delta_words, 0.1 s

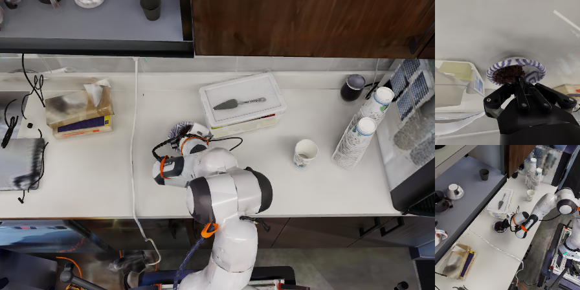R -139 1338 711, -22 77 59, -94 -1 -34, 8. Camera 1384, 0 89 45, 100 0 0

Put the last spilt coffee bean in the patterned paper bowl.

R left 1 up 5 away 4 tipaway 1 close 8
